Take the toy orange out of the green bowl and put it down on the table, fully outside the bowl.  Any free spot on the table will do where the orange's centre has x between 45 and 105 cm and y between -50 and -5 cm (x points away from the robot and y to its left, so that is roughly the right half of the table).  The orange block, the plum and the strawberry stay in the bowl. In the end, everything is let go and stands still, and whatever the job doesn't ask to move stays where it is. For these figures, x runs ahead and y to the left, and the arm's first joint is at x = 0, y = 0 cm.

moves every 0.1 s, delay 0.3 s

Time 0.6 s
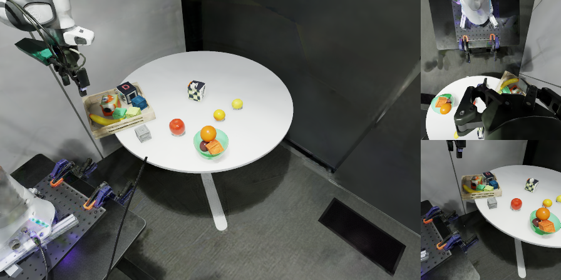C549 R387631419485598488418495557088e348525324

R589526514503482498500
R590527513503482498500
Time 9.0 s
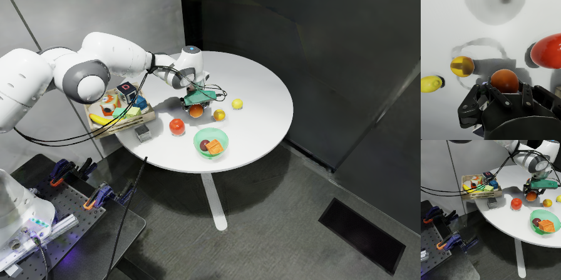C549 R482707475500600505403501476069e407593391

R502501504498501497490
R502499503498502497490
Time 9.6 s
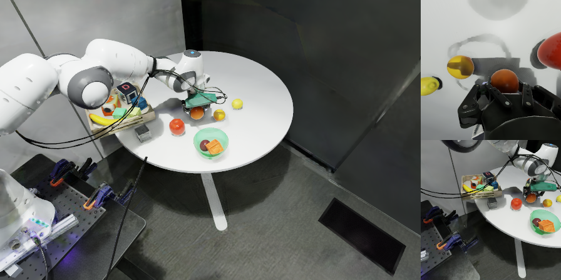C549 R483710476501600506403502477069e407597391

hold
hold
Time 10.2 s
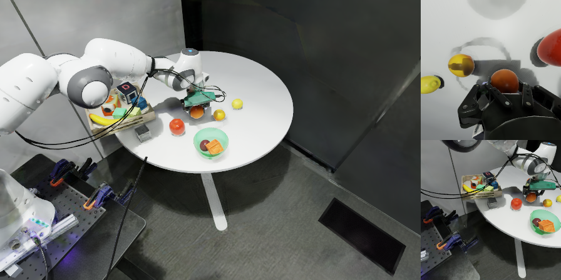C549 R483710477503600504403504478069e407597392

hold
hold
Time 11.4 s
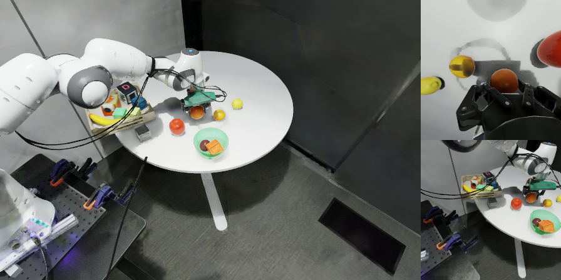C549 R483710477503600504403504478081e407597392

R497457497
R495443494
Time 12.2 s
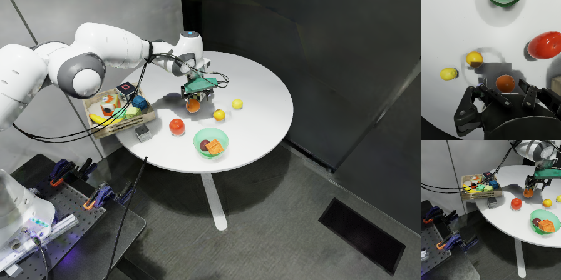C549 R485691479504600505403505478089e406587391

R491497489
R492498491
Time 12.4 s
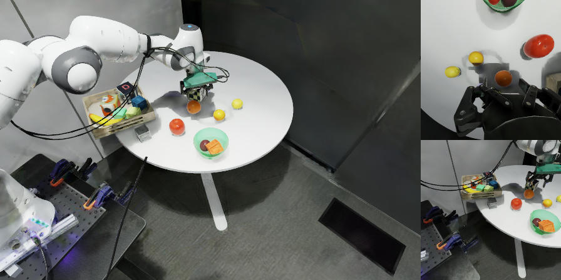C549 R485685479504600505403505478089e405583390

R493498492
R494500494
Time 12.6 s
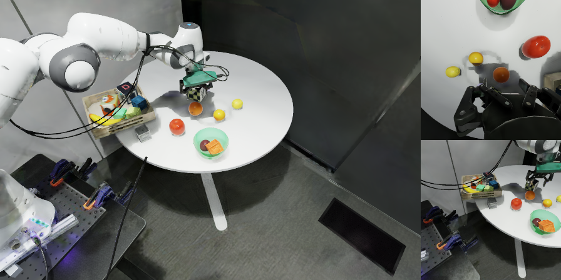C549 R484684478504600505403505478089e405582390

R495503495
R497505497
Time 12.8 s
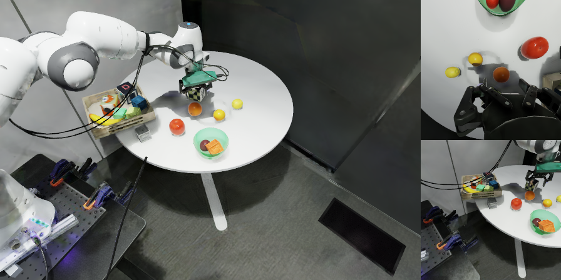C549 R484684477503600504403504478089e404580389

R499505500
R501503502
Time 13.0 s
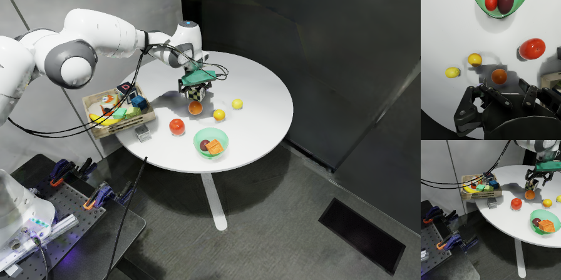C549 R483683476503600504403504478089e404579389

R502501503
R502500503
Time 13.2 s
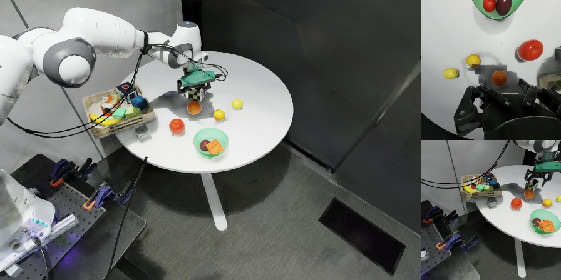C549 R482683475503600503403503478089e404578389

R502500503
R501500502
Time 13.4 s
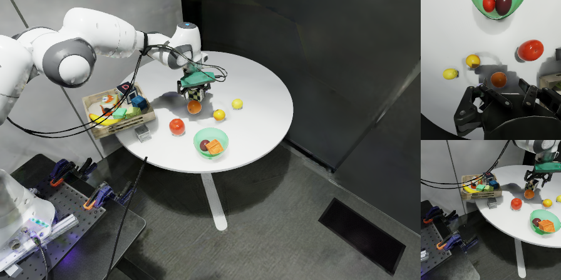C549 R482684475503600503403503478089e404578389

R501500502
R501500502
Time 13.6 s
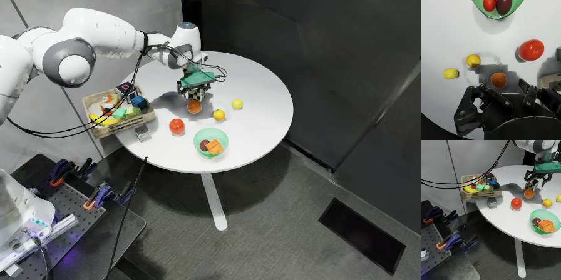C549 R482684475503600503403504478089e404578389

R501500502
R501500502
R501500502
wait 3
R501502500
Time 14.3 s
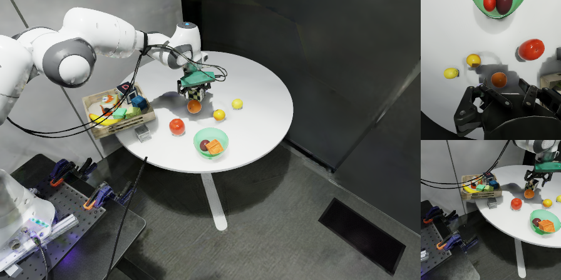C549 R482684476503600504403504478089e404578389

R500502500
R500502500
R500502500
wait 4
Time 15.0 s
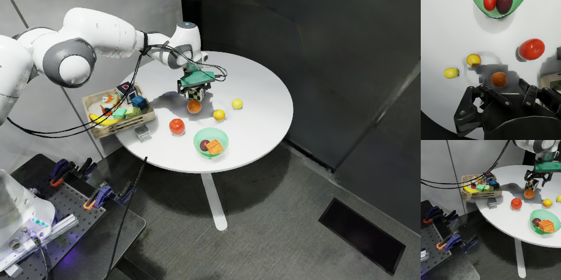C549 R482684476503600504403504478089e404578389

hold
hold
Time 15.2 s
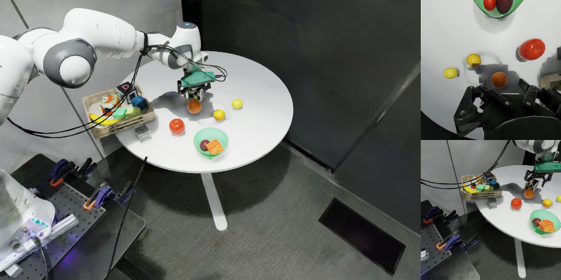C549 R482684476503600504403504478089e404578389

hold
hold
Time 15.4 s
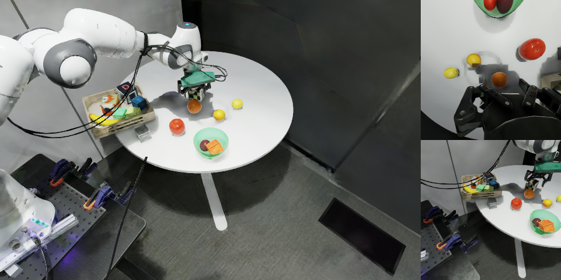C549 R482684476503600504403504478089e404578389

done
